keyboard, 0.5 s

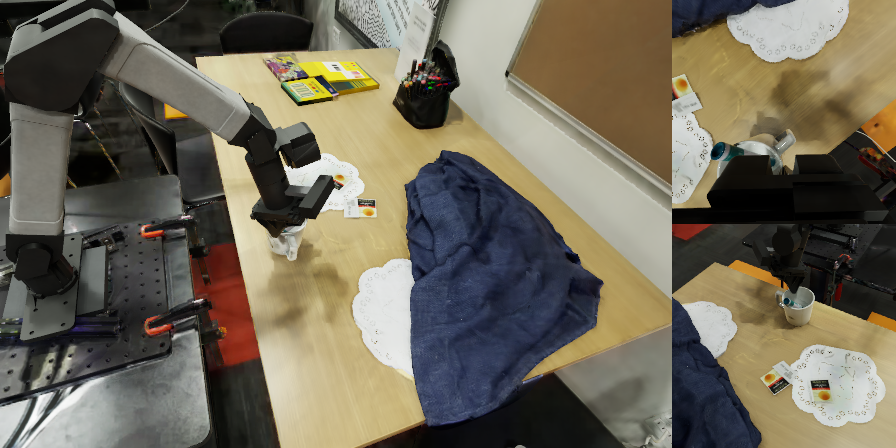R -78 564 507, 28 96 -7, -36 4 -93, 4. Camera 650, 6 72 69, 100 -9 0

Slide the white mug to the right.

> f12 w1 x4
